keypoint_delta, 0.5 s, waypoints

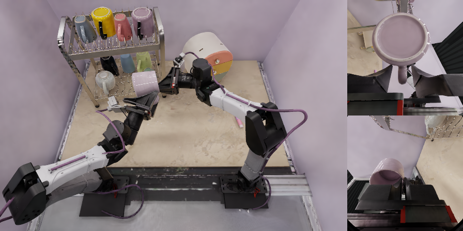R -67 579 454, -98 11 15, 13 98 17, 6. L -70 551 387, 32 -19 93, 1 -98 -20, 58. Camera 858, 0 87 49, 100 -1 0

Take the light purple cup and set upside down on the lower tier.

R500500500501505501499494500 L499499501501555510502441487
